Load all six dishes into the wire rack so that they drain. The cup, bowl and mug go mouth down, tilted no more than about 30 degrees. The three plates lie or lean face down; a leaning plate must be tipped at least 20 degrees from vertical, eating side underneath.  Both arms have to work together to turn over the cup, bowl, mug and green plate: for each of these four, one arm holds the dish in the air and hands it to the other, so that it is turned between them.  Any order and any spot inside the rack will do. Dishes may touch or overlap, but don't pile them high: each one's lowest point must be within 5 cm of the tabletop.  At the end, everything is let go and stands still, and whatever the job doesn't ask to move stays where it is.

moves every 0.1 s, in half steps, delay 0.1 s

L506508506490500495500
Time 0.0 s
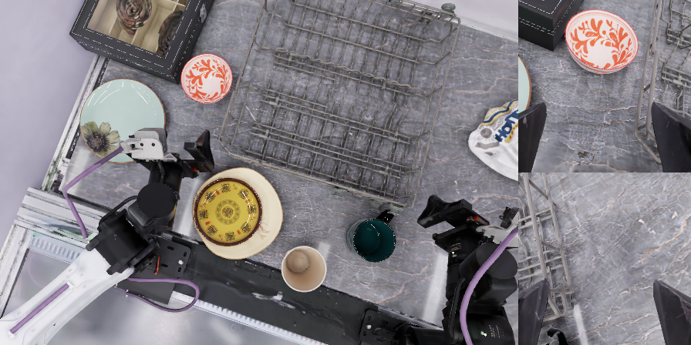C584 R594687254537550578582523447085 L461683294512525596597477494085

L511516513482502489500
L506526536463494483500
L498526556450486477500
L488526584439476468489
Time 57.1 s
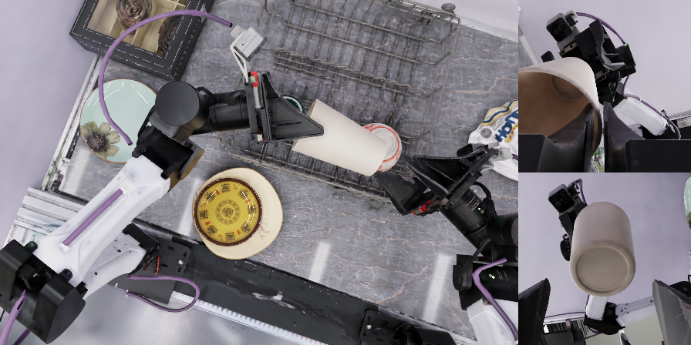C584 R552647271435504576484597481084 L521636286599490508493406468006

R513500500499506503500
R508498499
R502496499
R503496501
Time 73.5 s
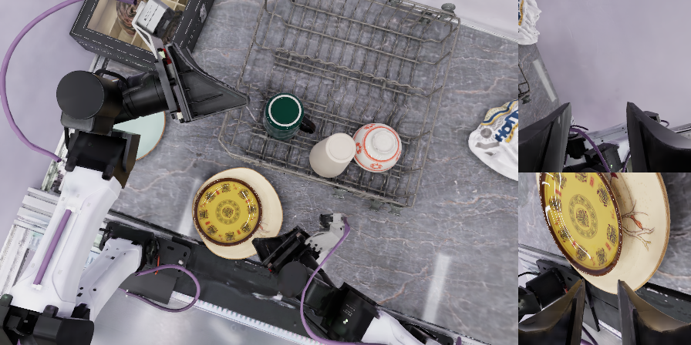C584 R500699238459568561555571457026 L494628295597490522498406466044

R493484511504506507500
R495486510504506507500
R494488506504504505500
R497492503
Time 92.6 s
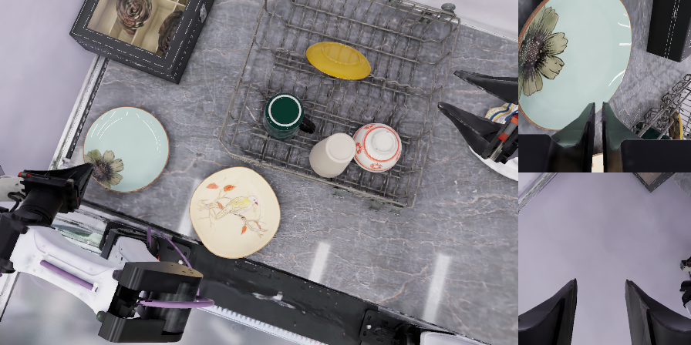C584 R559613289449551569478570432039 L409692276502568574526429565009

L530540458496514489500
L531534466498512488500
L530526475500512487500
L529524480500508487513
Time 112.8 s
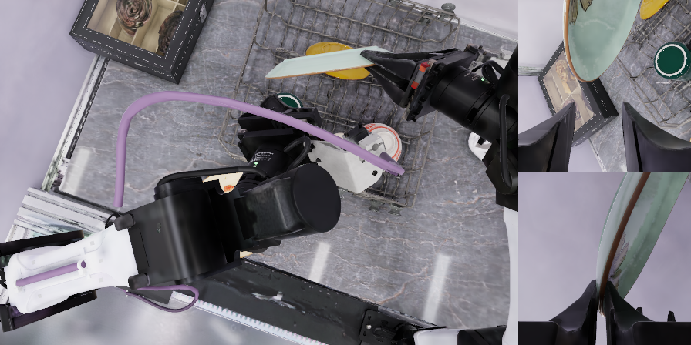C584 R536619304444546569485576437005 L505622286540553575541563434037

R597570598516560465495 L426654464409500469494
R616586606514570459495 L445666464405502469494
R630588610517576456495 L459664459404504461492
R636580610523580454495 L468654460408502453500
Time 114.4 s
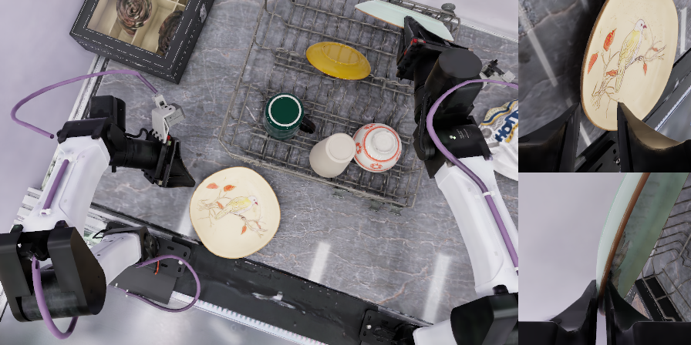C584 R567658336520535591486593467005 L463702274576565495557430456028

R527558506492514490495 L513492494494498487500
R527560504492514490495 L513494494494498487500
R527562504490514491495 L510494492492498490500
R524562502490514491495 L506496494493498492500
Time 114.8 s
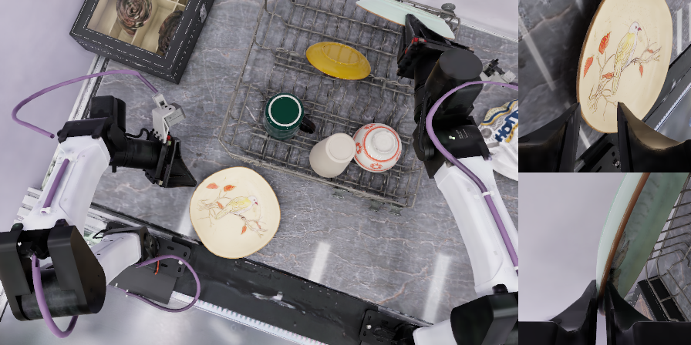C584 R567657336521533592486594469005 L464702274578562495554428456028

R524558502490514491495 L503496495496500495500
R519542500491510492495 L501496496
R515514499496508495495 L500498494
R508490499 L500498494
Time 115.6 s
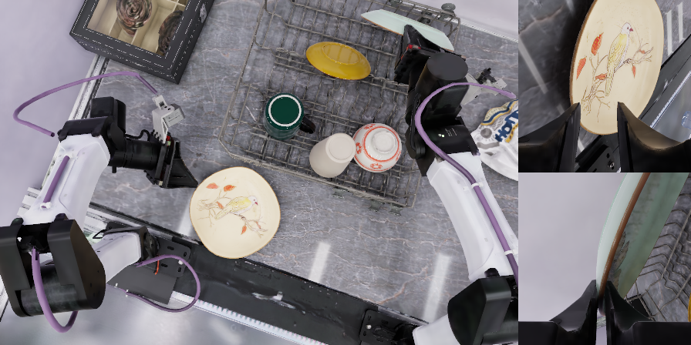C584 R571667336528538588489593464005 L464701273581559494552425458028

R498482501
R498484501
R497484499
R497484499
R498484501
R498488501505498503495 L500508506503498501500
R497490503509498501495 L502516512505498503500
R496512499507498502495 L504530513505498503500
R495536497507498502495 L508542516507498502500
R496564493 L511552513506500500500
R496586489496498501495 L512558511
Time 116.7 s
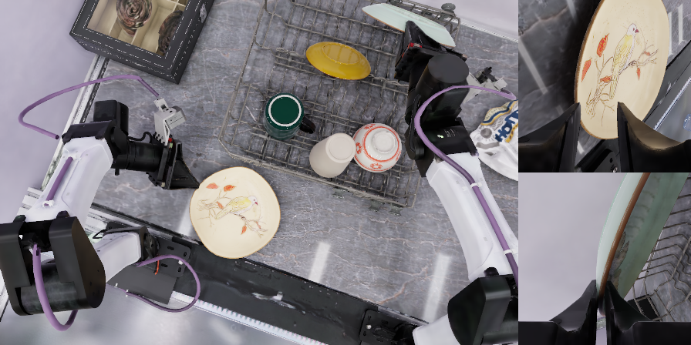C584 R570666337528533590488594469005 L465705273580559495552425459028

R495588491494498500495 L511550513504500501500
R496582495494498500495 L511542515506498500500
R497574499494498500495 L514530516506498500500
R497578499492498501495 L516524511506496500500
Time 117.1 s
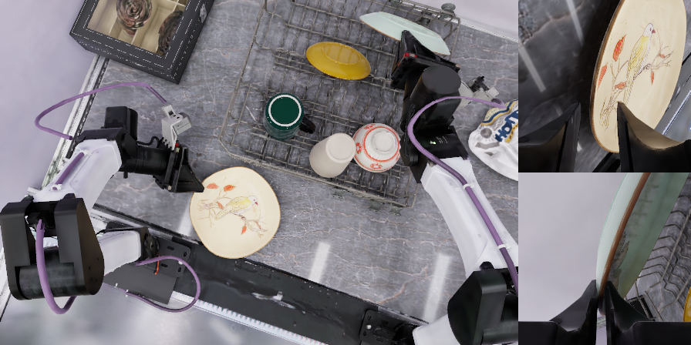C584 R571671336528532590488595470005 L466712271580559494553425460028

R497576499489498499495 L523518505506498500500
R497574497489498499495 L527512499506498498500
R496570495487498500514 L527506497508500499500
R496568495489498499512 L526500502510498499500
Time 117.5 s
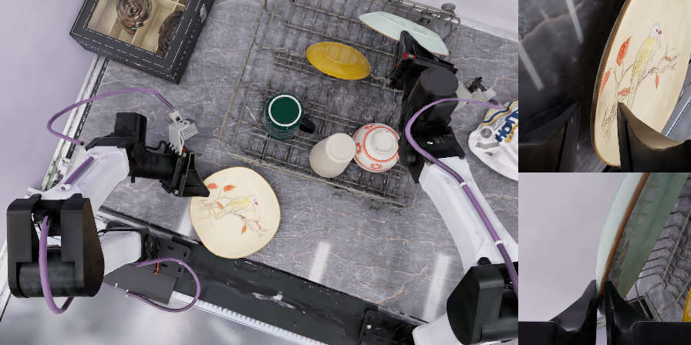C584 R571672336528532591488595471005 L469715269580560492553424462028

R496566493489498499511 L521500506510498499500
R497580484481498500500 L515500508508498499500
R494590475478500499500 L511500513508498497500
R492600465474500498500 L507500515508500499500
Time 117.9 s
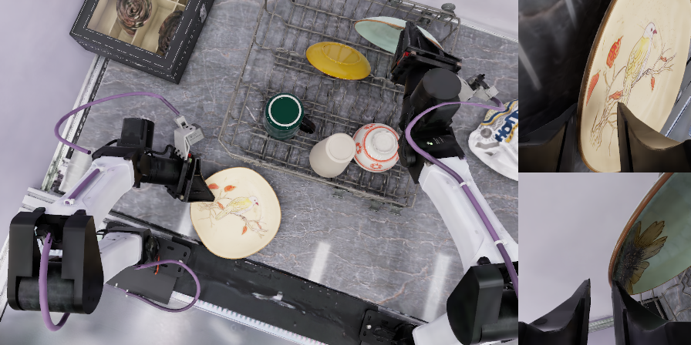C584 R571668337528524593487597479017 L472715266580560493553424461028

R488612453472500499500 L505500515508500499500
R486612446474500498500 L504500513508500499500
R487608443477500499507 L504500513508500499500
R490600444478500499507 L504500511508500499500
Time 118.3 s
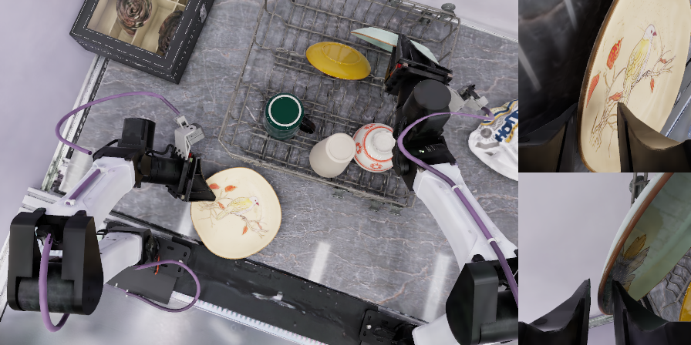C584 R569675333528527592488596476018 L472715267580560493553424462028

R493598449481502500509 L501500510508502499473
R496598451481502500500 L501500508506500500473
R497594448480504498506 L499500503502500499482
R498590444478504499500 L497502503501500504491
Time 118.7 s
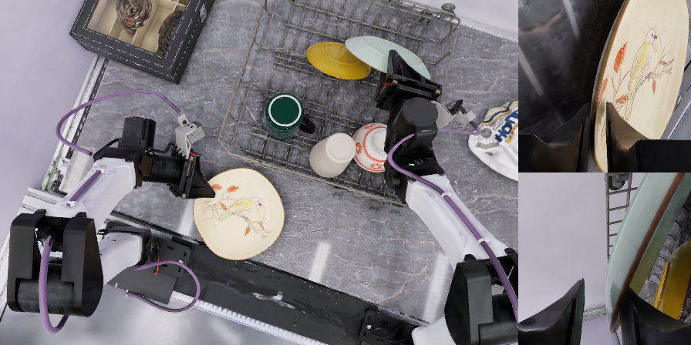C584 R567682328526528592488596474027 L473715268581558494552424460010

R497570440478504499500 L497504503501500504491
R493550435480504498500 L497504503501500504491
R494524432483504499500 L499498498499500503491
R494510432483504499500 L502492493495498504491
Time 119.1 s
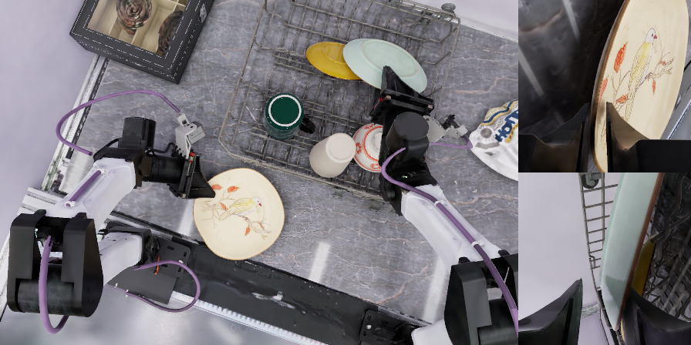C584 R565687322527531591488595471030 L473715268581558494552424460010

R507504439480506498500 L506480481493498504491
R517504444478506499500 L513468470491498505491
R533506453477508499507 L514450461489498504491
R548510461477512499507 L517438456486498503492
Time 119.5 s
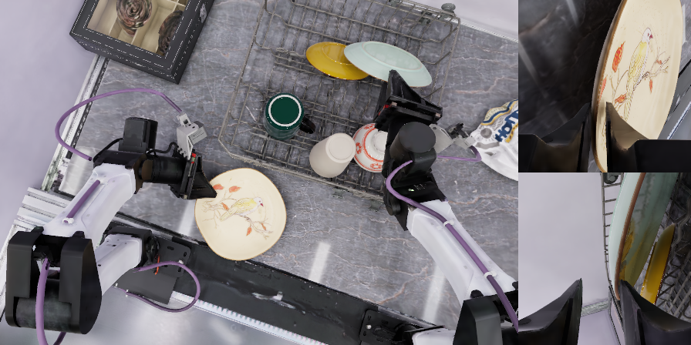C584 R565677317529528592487596475031 L475711267581559496552427456009

R561532469472514499521 L511434463486498503492
R569558479467516496517 L510430473483498499493
R564568485465514497512 L510430486484496497493
R544568485468510498500 L509446490484496495493
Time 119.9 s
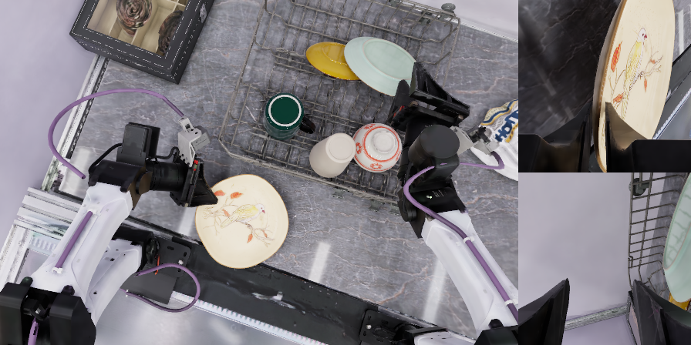C584 R572669315533525591485597479052 L476704264579562497554429454008

R535564484470508498516 L508458487485498494493
R528562484472508499516 L506464487485498494493
R530558483472508499513 L508464491487498494493
R531556485472508499500 L509462495491498492493
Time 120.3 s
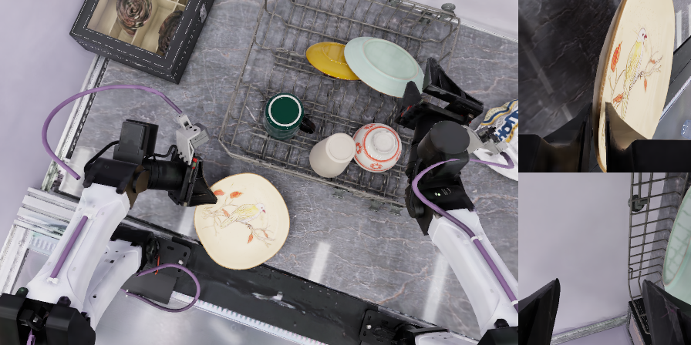C584 R577669316536526589484596478068 L476700264578562496554429455008

R531554485472508499500 L509462497491498492493
R528556484474508498516 L509466495491498492493
R528558484474506498516 L509470495491498492493
R526560483472506499512 L509474495489498493493
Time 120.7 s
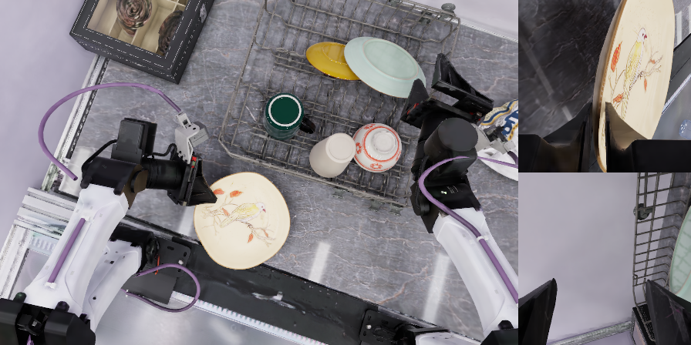C584 R580667316538526589484596479078 L476698264578562497554429455008

R520562483473504501500 L509476495489498493493
R513562483473504501500 L509476495489500493493
R509564482473502501500 L509476495491500492493
R509566482472502499500 L509480495491500492493
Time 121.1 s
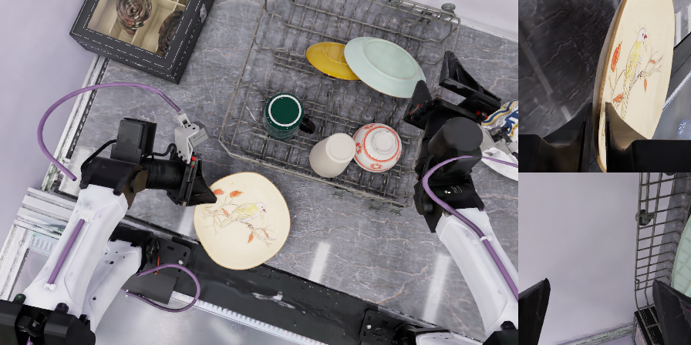C584 R581666316540526588483596479084 L476697264578562497555429456008

R509566482472502499500 L508486493491500492493
R508562485475502500500 L508490491492500494493
R506556485477502499500 L506492494496500493493
R504548488481502500500 L506492498
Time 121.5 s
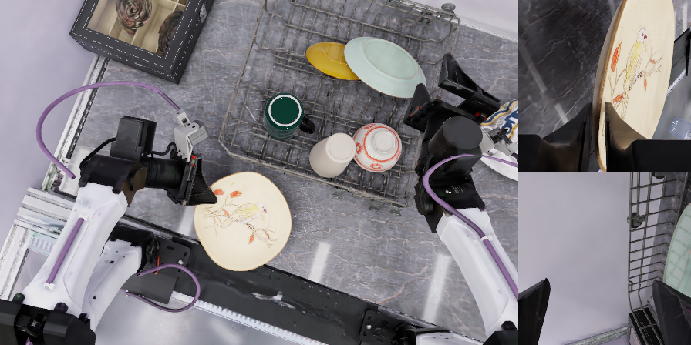C584 R582669316540530587483595475084 L476696264579561495554427459008

R501540489485500499500 L504494499
R502530493489500499500
R501522496493500498500
R501516497
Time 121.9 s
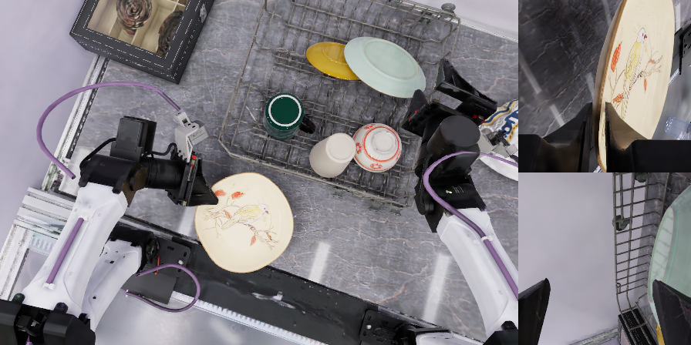C584 R582672315540534585483594470084 L477695263580559495553425459008

R499512498
R499510498
R500510500
R500510500
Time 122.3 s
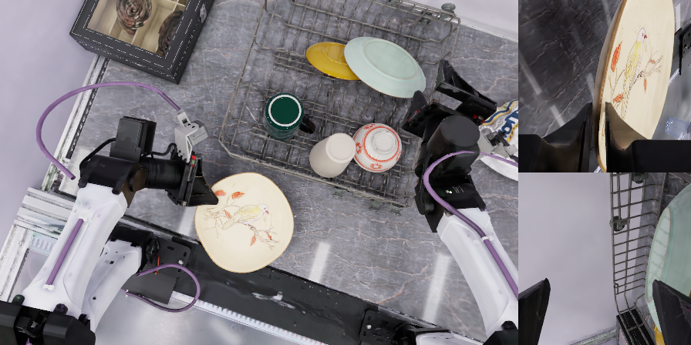C584 R582673314540535585483594469084 L477695263580559495552425459008

R499510498
R499510498
R500508500
hold
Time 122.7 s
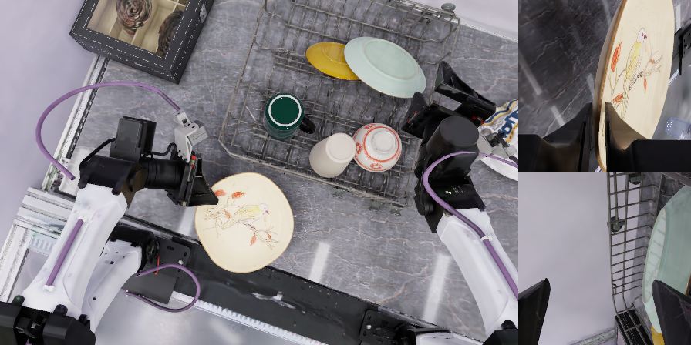C584 R583674314540536584483593468084 L477695263580559495552425459008

hold
hold
R499496503
R499496503
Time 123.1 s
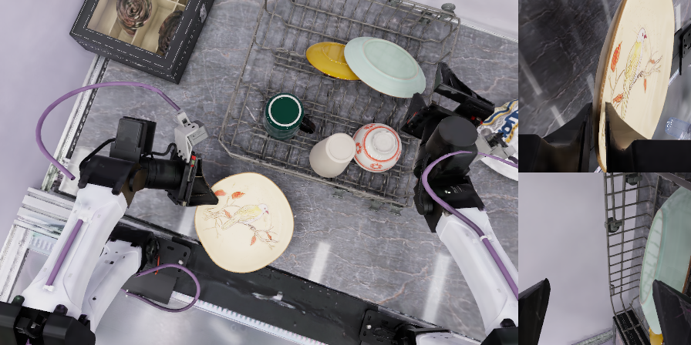C584 R583674314540536584483593468084 L477695263580559495552425459008

hold
hold
hold
hold
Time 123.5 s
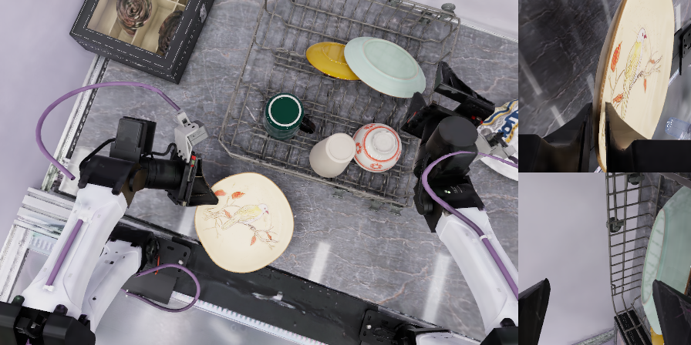C584 R583674314540536584483593469084 L477695263580559495552426459008

L503492508507500496493
L506482513512500492493
L512460523528498484493
L517438532543496477493
L520410546560494471493
L521390556568492469493
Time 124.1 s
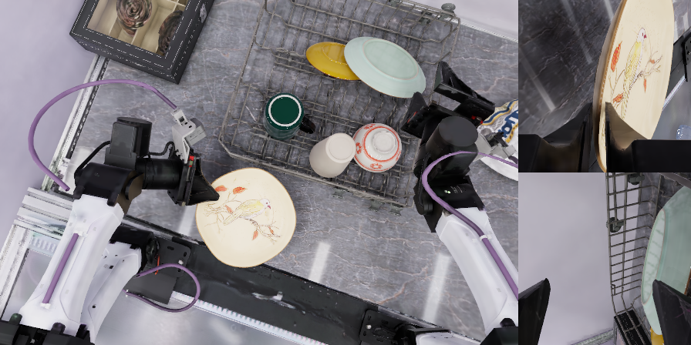C584 R583674314540535584484593469084 L478690266583555504549430448008

L524378570571492472493
L526370584572492476493
L533362603573496484493
L538354618575498490493
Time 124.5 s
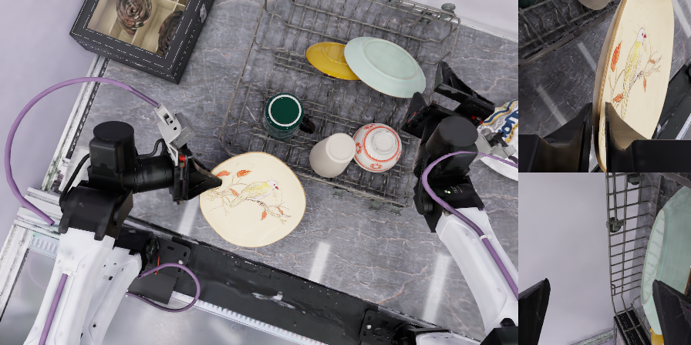C584 R583674314540535584484593468084 L481676273589540522543444429008

L546358630574502500493
L546370643573502511493
L547384651577504522493
L546392655582506529493
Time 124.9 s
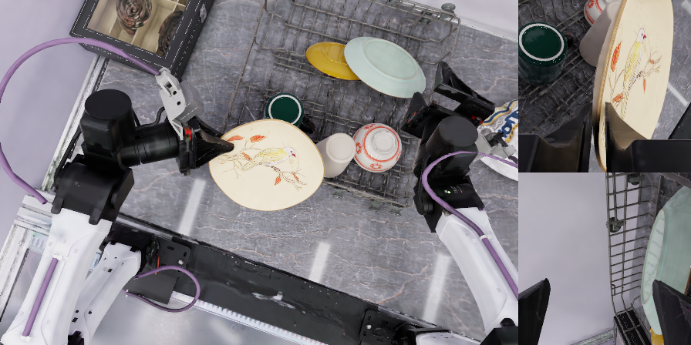C584 R583674314540535584484593468084 L488657288591532525536464414008

L547402653588508536493
L546416649588508542493
L547438645586506549493
L546452643586502553493
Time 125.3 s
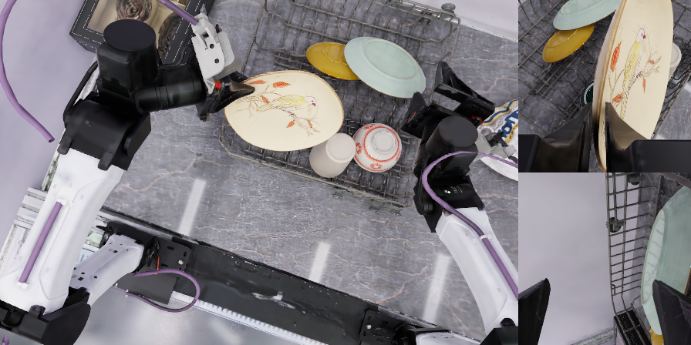C584 R583674314540535584484593468084 L498643307590535527529501404008

L549462644588498555493
L551468645589494557493
L558476647591492556493
L564478652592490553493
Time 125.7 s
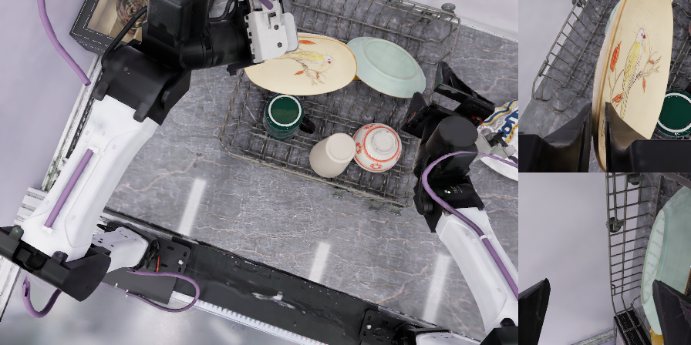C584 R583674314540535584484593468084 L510640324583544534517538409008

L570486651591492551493
L575486652593494549493
L570490643587496540493
L566490632585498533493
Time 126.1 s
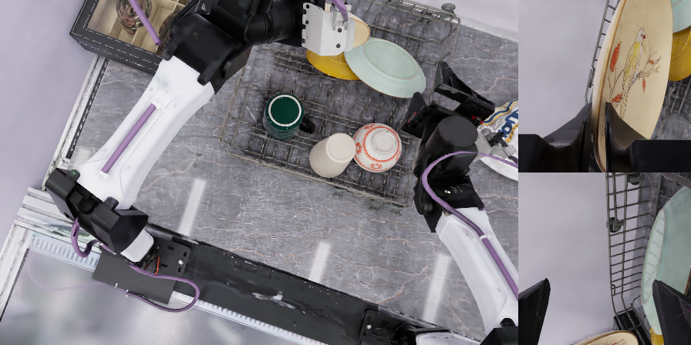C584 R583674314540535584484593468084 L524648340574552543499565424008

L547496607571496522493
L535496590562496515493
L519490568551494506493
L507492552541492503493
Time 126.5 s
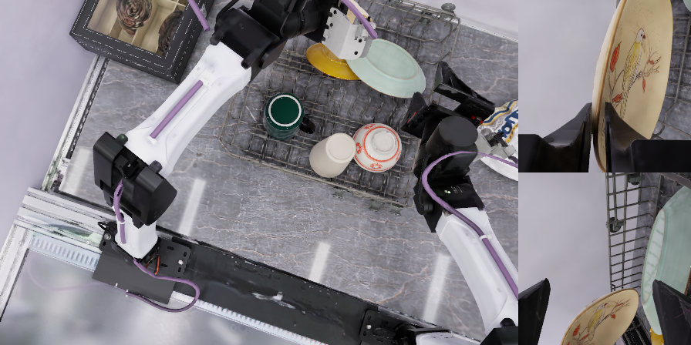C584 R583674314540535584484593468084 L532659350569553549484577439008

L499492540534490499493
L498486537529488499493
L500470536528488497493
L500454536528488495493
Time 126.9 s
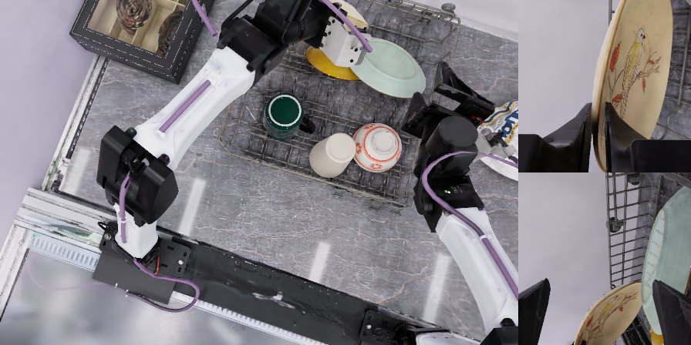C584 R583674314540535584484593468084 L532666351568554550481579441008

L500448536528488495493
L499450534528488495493
L498452532526488495493
L498452532527488497493
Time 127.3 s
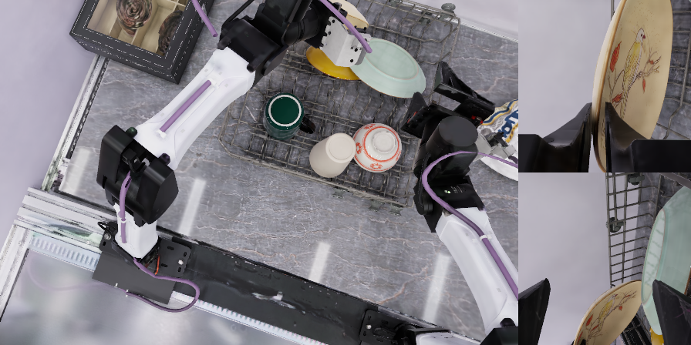C584 R583674314540535584484593468084 L532665351568552551481580443008

L498456530524488496493
L498462526520490497493
L498470520514492497493
L498478513509496497493
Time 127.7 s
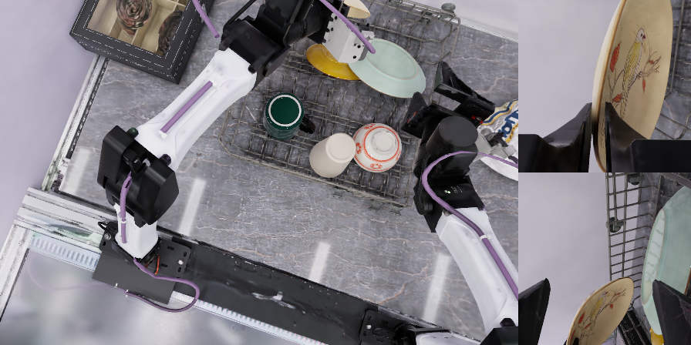C584 R583674314540535584484593468084 L532662354567548557483584449008

L500486506
L501490502
L500494500
hold
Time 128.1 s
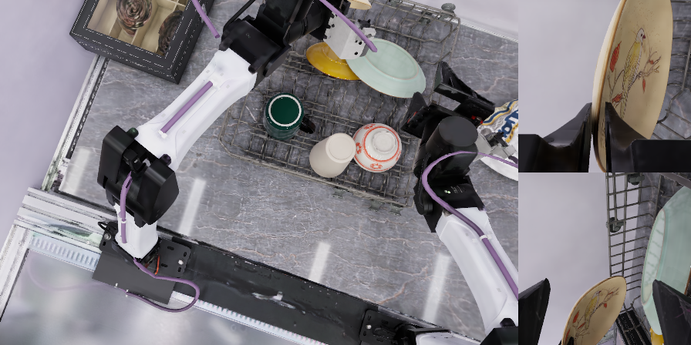C584 R583674314540535584484593468084 L532660355566545560485586451008

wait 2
L503502501499500498493
L504504505503500497493
L505524509
L506546513
L504570511498500501493
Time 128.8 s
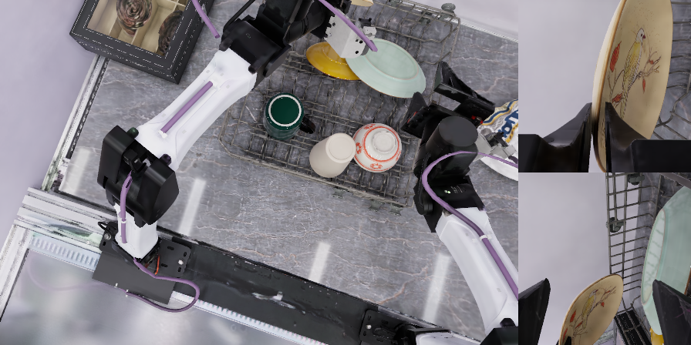C584 R583674314540535584484593468084 L533659356567543561486587453008

L501586510494500502493
L500584506493500504493
L501576502495502504493
L500558500
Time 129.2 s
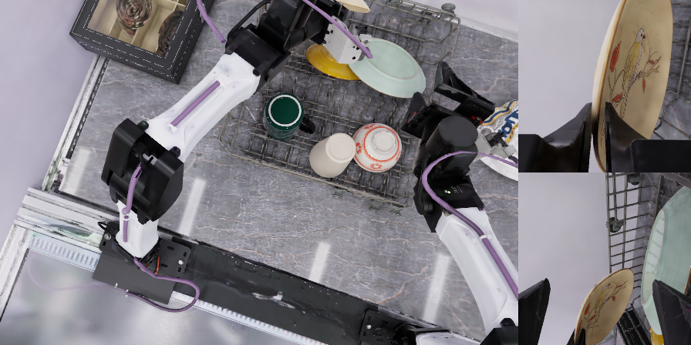C584 R583674314540535584484593468084 L533668357566544560486587452008

L500544500
L500534500
L502528499
L500528500496502501514
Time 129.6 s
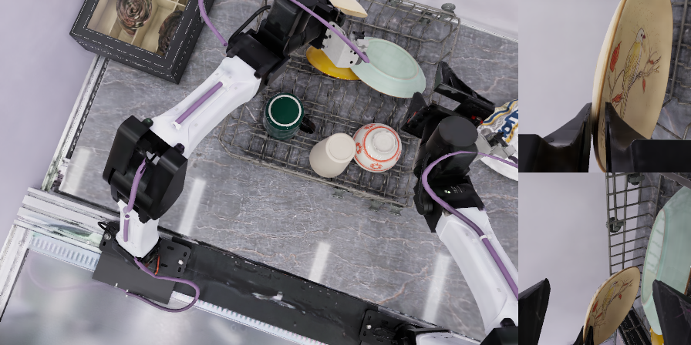C584 R583674314540535584484593468084 L533671357567544560486587453008

L499530498494502502510
L499532498494502502509
L498538494491500505500
L496546493487500506500
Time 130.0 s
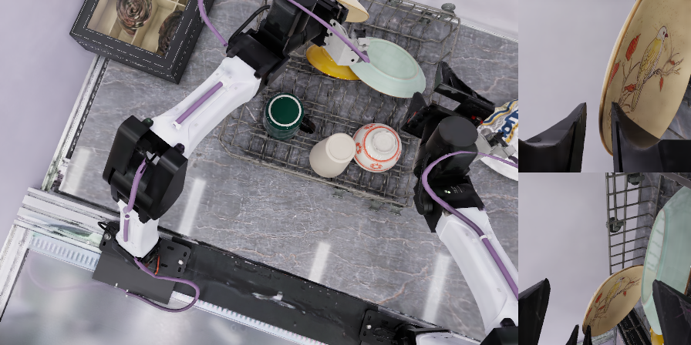C584 R583674314540535584484593468084 L534669358568540562488589456018

L494548494487500506500
L492544490489500506500
L492536488491500505500
L491524480
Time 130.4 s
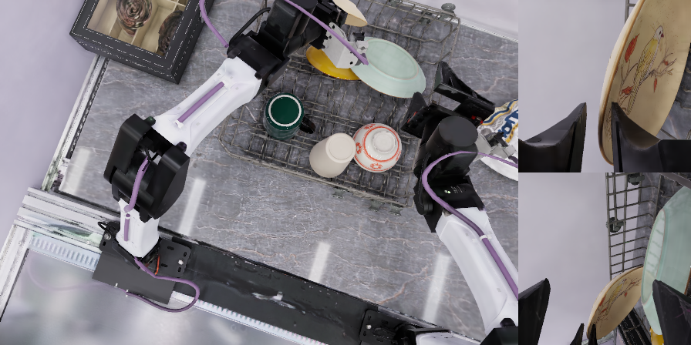C584 R583674314540535584484593468084 L534673357567543560486587454018

L489512474
L488510464
L486496458504498494500
L488472458511496490506
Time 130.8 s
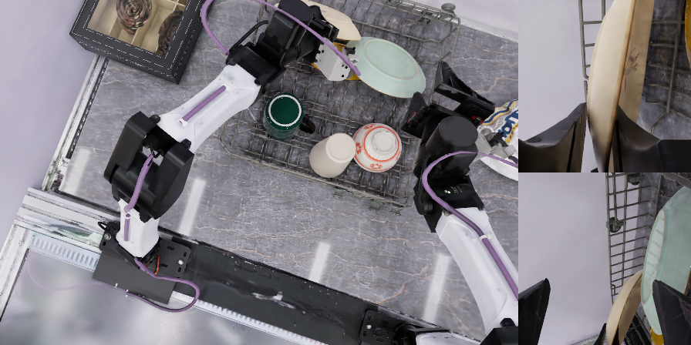C584 R583674314540535584484593468084 L531685353565550557481583448019

L492458456513496487506
L494464458513496487508
L497462465514496487500
L495466468513496487506
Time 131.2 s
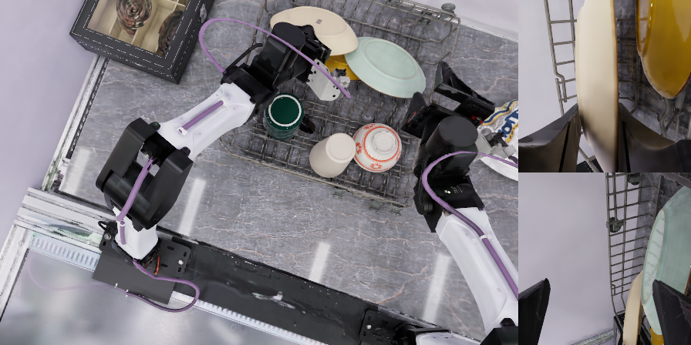C584 R583674314540535584484593468084 L529691346565551556480583448026

L495474468511496488500
L493478467508496491500
L488478464506496492500
L480474460
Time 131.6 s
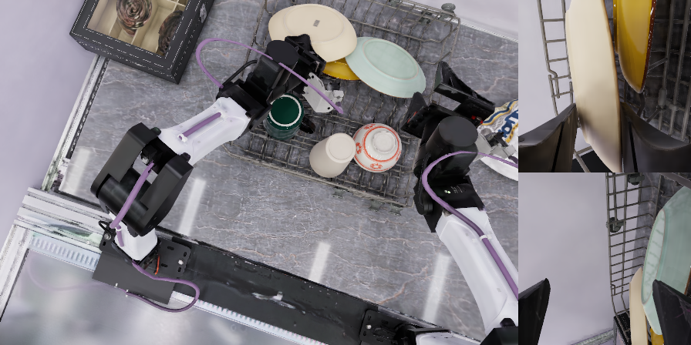C584 R583674314540535584484593468084 L527693342566548558482585451032

L472472455499498496500
L468460456
L464450457494498500500
L462436469496496499500
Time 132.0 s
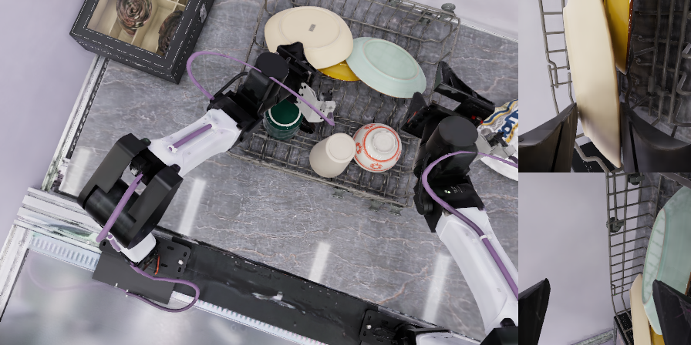C584 R583674314540535584484593469084 L523692336566547559483586451032

L459424480497494499500
L451424500497490499504
L443430513497486499500
L434440531497482499520
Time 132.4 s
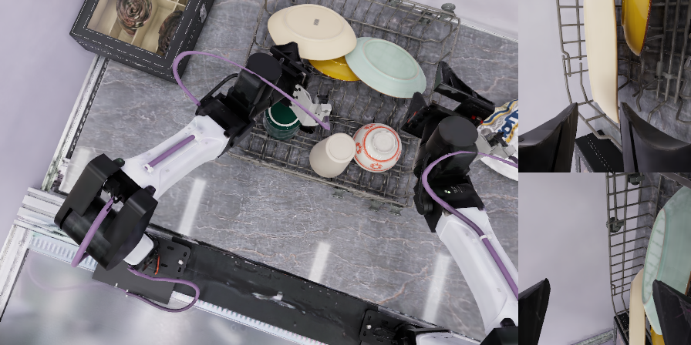C584 R583674314540535584484593469084 L519684333566547559483586451034

L438440536499482498517
L450436534501484496513
L467440522503488495500
L472440518503490495517
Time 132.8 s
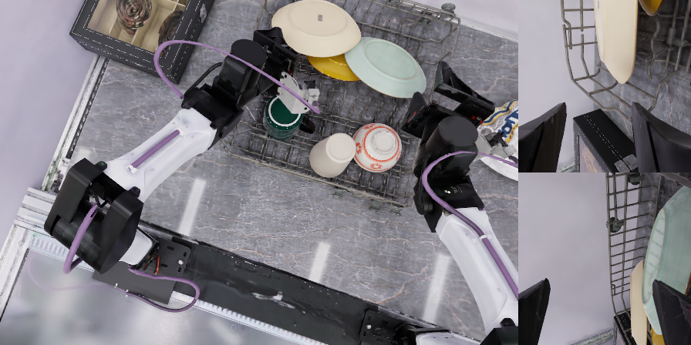C584 R583674314540535584484593469084 L511681338560549563486584448052

L474442517504490494517
L473440520504490494512
L473438520504490492500
L474438517506490492500
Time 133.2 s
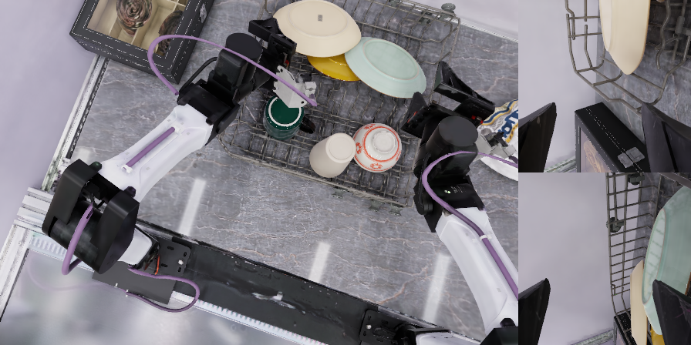C584 R583674314540535584484593469084 L508680340559549564487584448069

L481442513506492492500
L480442511506492492517
L479440513506492494517
L479442513504492494513
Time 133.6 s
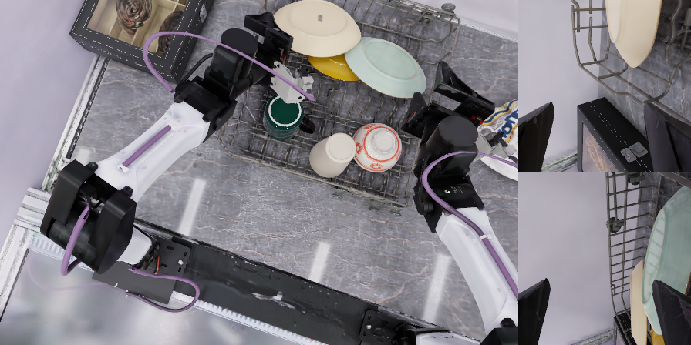C584 R583674314540535584484593469084 L507679342558549565488584448078

L483442512504492492500
L488444508506494492500
L489450504504494494500
L489450504504496494500
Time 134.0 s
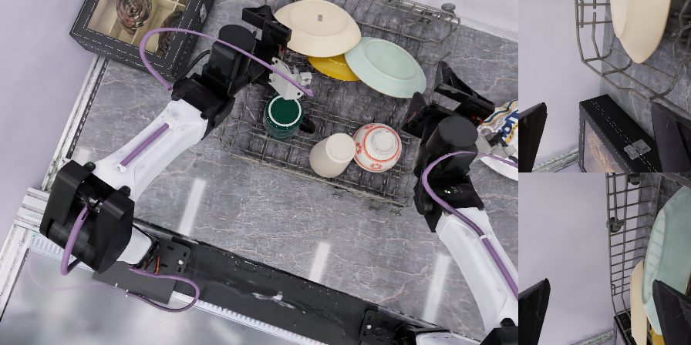C584 R583674314540535584484593469084 L506677343557549566488585448085

L489450504504496494500
L491452503506496494500
L493468504504496494500
L498492501
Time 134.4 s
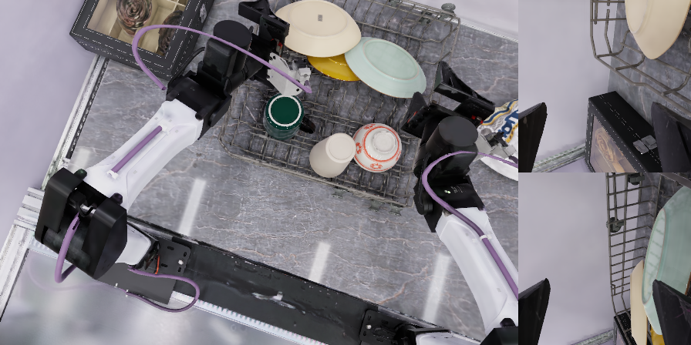C584 R583674314540535584484593469084 L504671343557545568491586450085

L498510501
L499514503
L501512502
L499512503
